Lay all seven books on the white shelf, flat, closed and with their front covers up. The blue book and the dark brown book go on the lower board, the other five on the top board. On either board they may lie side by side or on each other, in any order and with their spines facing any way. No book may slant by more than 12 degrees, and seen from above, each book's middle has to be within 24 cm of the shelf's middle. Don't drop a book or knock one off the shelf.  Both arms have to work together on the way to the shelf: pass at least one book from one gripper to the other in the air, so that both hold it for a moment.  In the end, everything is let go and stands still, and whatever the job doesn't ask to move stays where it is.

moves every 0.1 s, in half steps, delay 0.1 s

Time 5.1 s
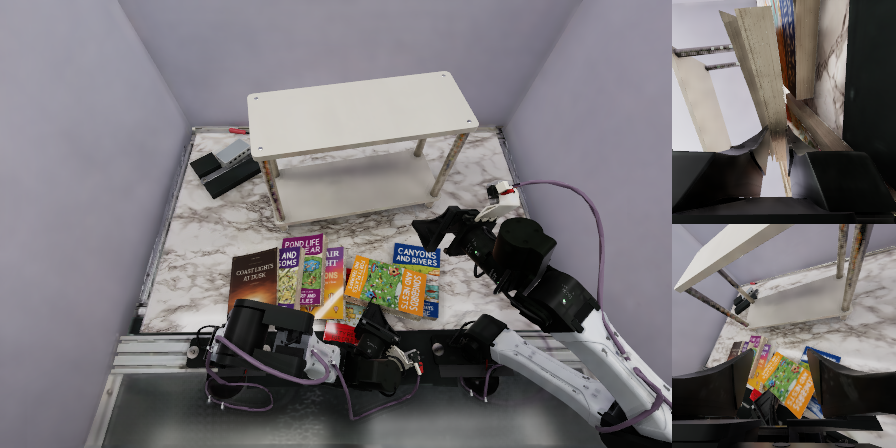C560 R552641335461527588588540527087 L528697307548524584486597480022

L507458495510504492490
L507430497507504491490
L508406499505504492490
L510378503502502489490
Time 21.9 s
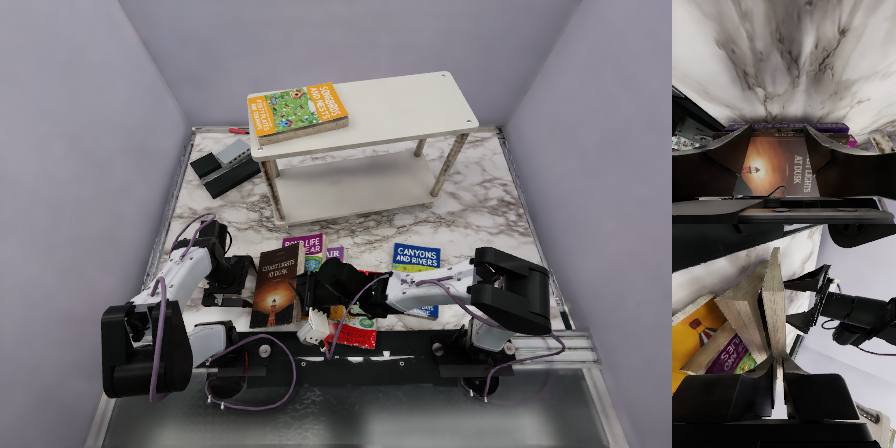C560 R473689314415552504448415501009 L444707316511599498504501600080

R505436496501502542492 L414450512503502507500
R519404495502502549492 L400450524508504514500
R531374492501500553492 L396456521507504519500
R533360496501502553492 L415470513503504520500
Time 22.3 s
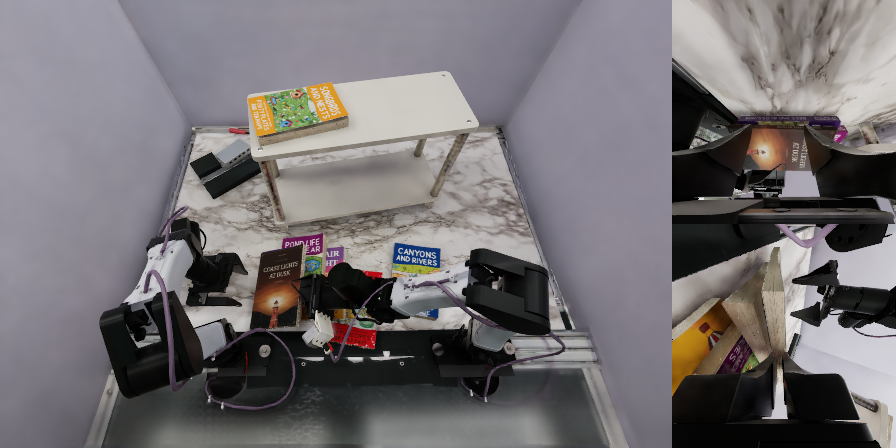C560 R476689313411545504455411502009 L437700316519598498503502600080

R528358500502502551492 L433482509502504521500
R511386500503502542492 L450492509502504521500
R506422498501500532492 L452496510502500523500
R503448497500500523492 L452496514503496525500
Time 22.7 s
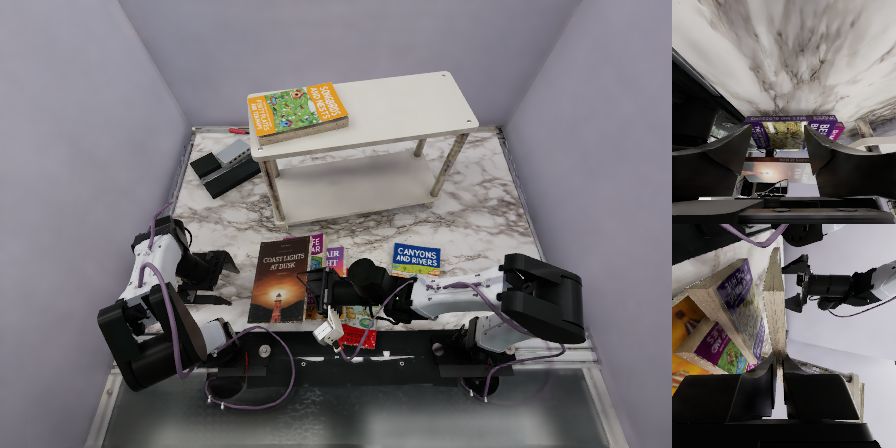C560 R479676313405532505468405502009 L433698315520598497507502600080

R505458496501500519492 L451496517503494525500
R504456499501500519492 L451496519503494525500
R504454499503502520492 L453498516503494525500
R502454499503502518493 L461502509502496521500
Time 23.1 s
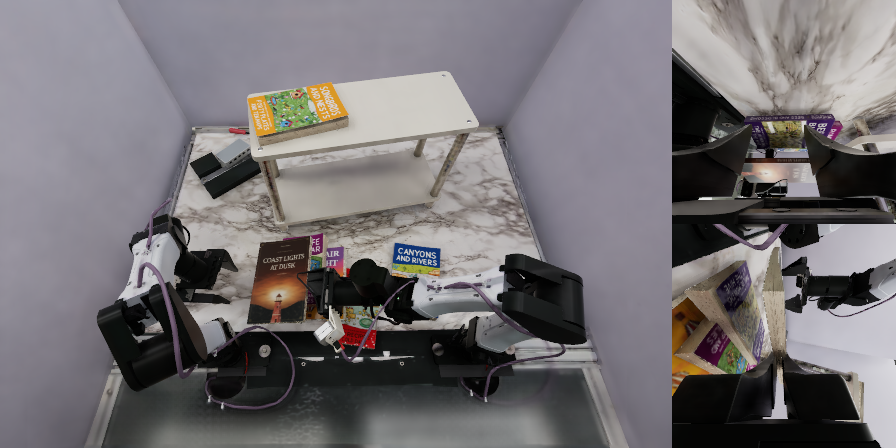C560 R480676313405531504469405502009 L432697317519598499507500600080

R500454500505502518492 L470506501498496516500
R496460501504500516493 L479506502499498513500
R496476501504500509492 L486504503499498509500
R498494501 L493502503
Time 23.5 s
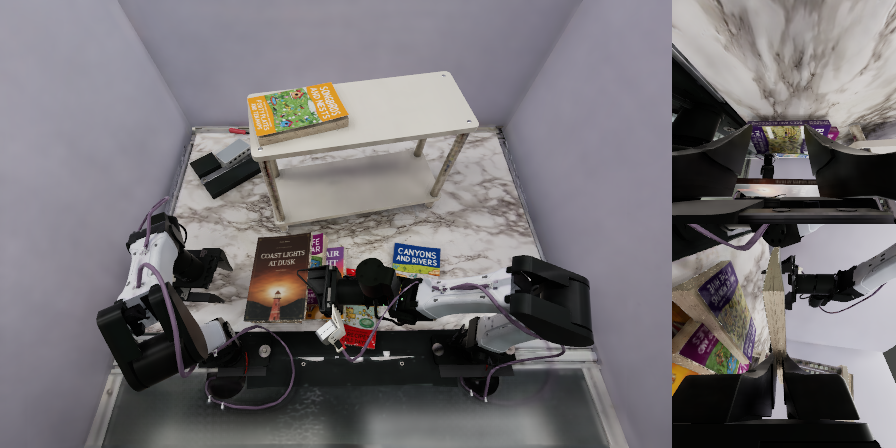C560 R480670313403523505477403501009 L428697317513599498506501600080

R500506500
R500508500
R500508500
R500508500
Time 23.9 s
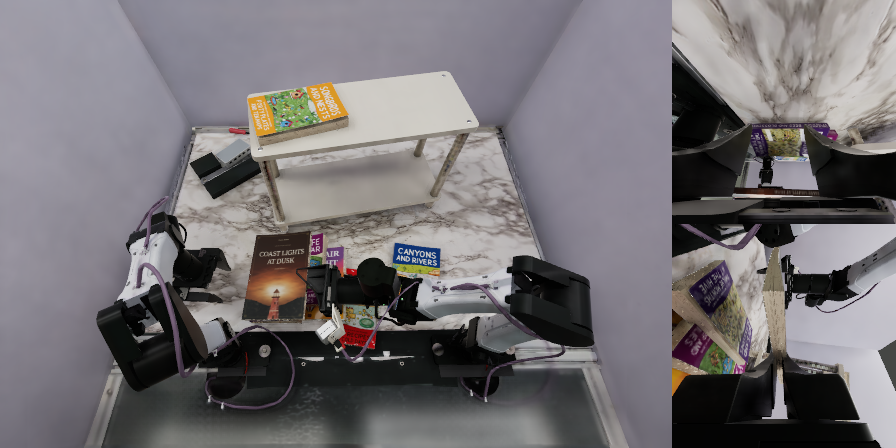C560 R480669313403522505478402501009 L427697317510599498505501600080

R500508500
R500508500
R500508500
R500508500
R500508500
R500506500
R500506500
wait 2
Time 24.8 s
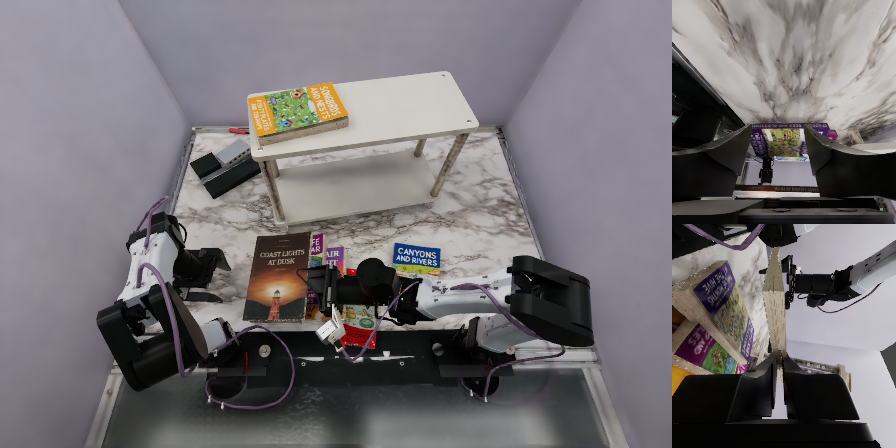C560 R480670313403523505477403501009 L427697317510599498505501600080

hold
R511500506500510500493
R525498514500520500493
R553494533500544500493
R580486551501566502493
R598474559500582504493
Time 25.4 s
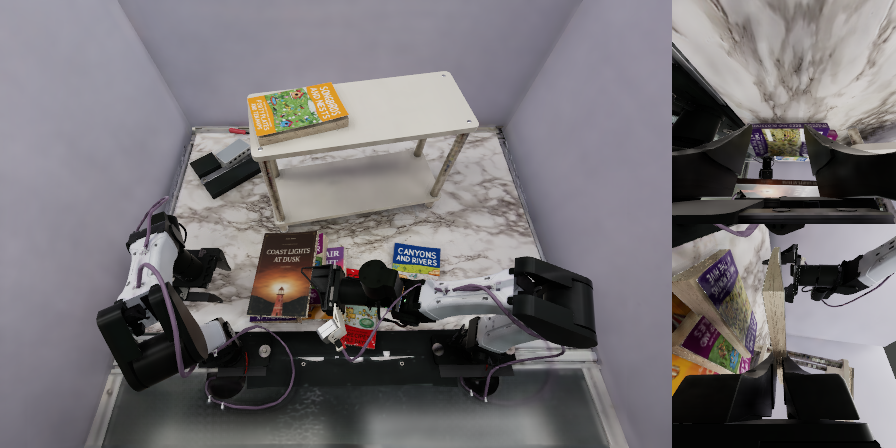C560 R484672315404525513475403503009 L427697317510599498505501600080

R605470567500590506493
R612478575498596505493
R620488578496600501492
R620496582496598500493
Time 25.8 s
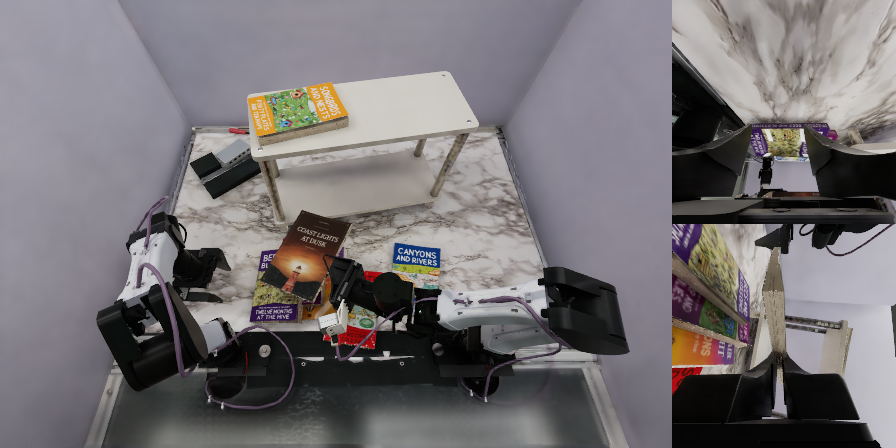C560 R496666322414522547480402509009 L427697317510599498505501600080

R618498583497596499493
R602494591498586501493
R586488600501580504493
R558488617502568506493
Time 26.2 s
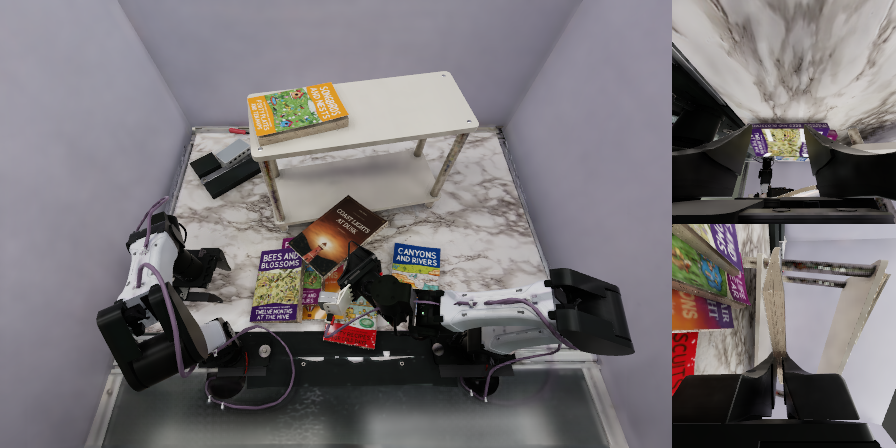C560 R509667333439524575482403517009 L427697317510599498505501600080

R540496626501558504493
R519502632501546504492
R502498634503538507492
R491492637504530511492
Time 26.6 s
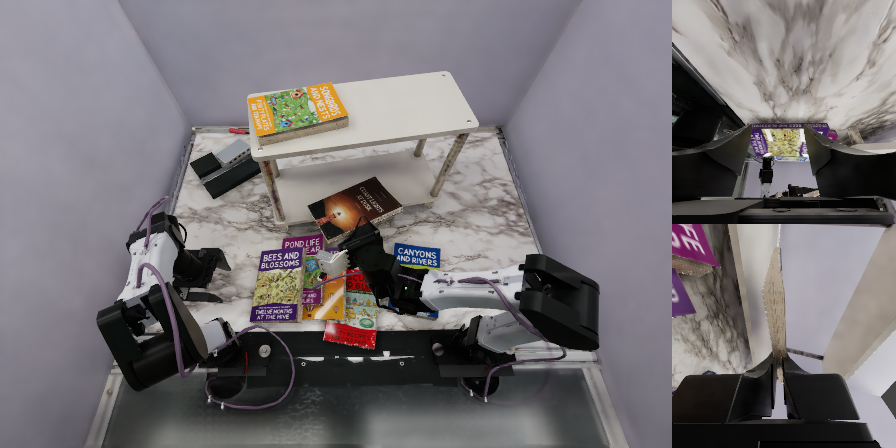C560 R516670353463526589485404522009 L427697317510599498505501600080

R482490636506526510492
R481494629506520510492
R479500624505520509492
R484520592505514507493
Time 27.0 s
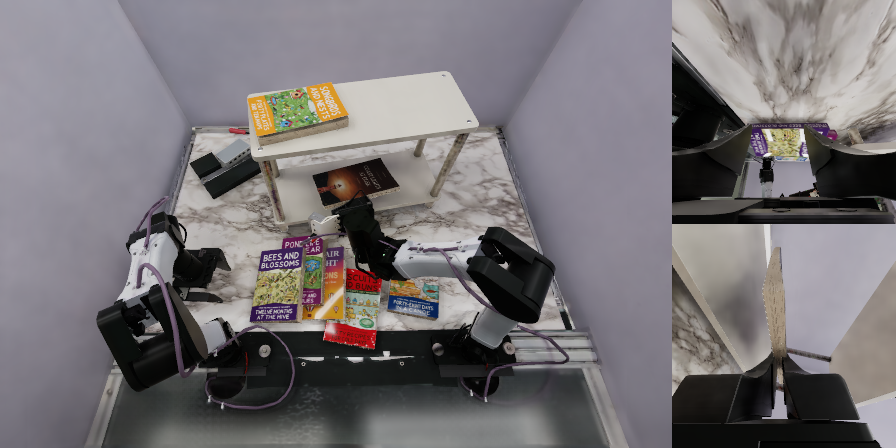C560 R514672376476525594491403524009 L427697317510599498505501600080

R487538567506510504492
R491558533506506504493
R494566517506504504492
R494552511507502506504
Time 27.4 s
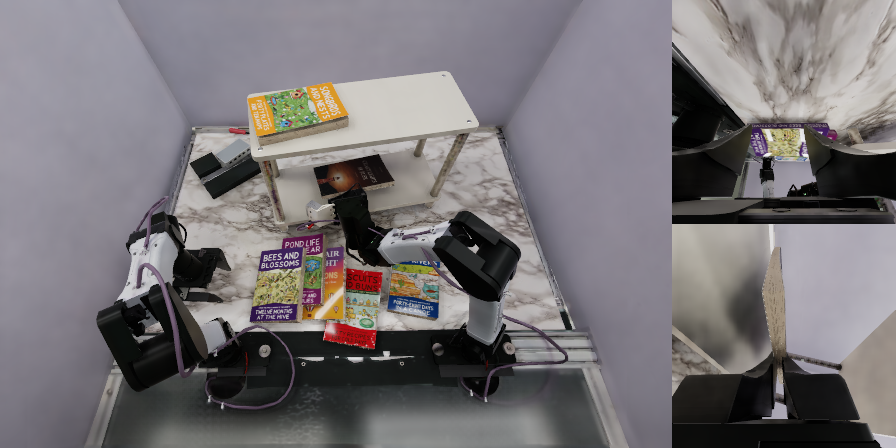C560 R513681383480526594491404525009 L427697317510599498505501600080

R498538507507504506500
R504522505497504503514
R507518502489504500505
R509516501481504495514
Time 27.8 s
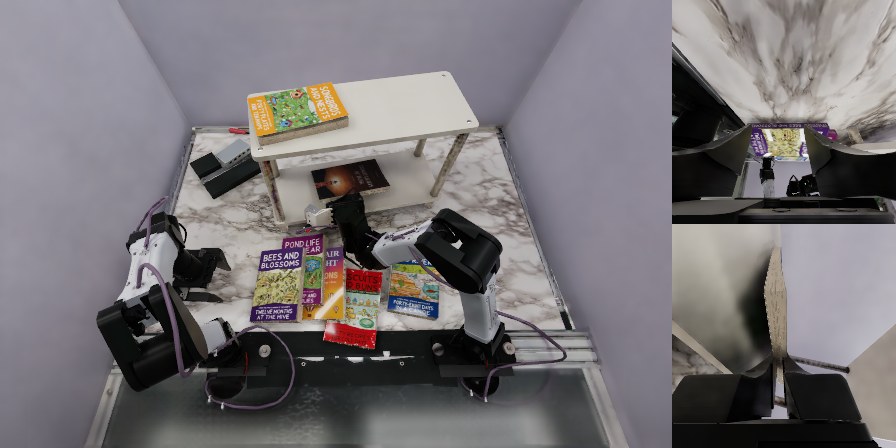C560 R511686384479524595493403523014 L427697317510599498505501600080

R509516501474504495506
R509506501470504494512
R508496499471504496505
R509490495471504498507
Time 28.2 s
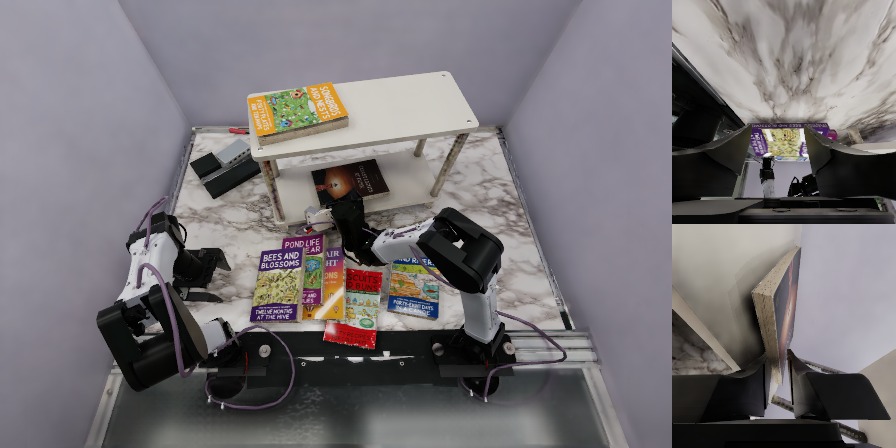C560 R512690384480535591489406533026 L427697317510599498505501600080

R511492489471506496500
R514496475475506497500
R518500463481506496500
R522498451489506498500
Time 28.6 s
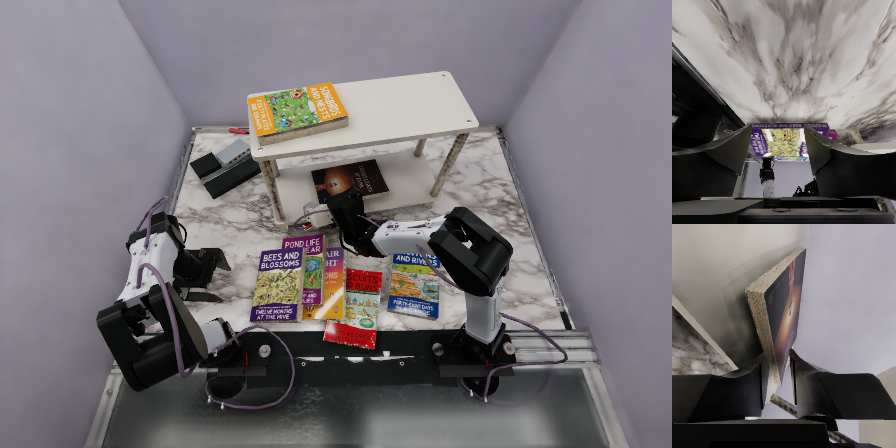C560 R512689384480545587489411543031 L427697317510599498505501600080

R525494443493506498500
R527492425492504497500
R525486415494506496500
R527482425496508495500
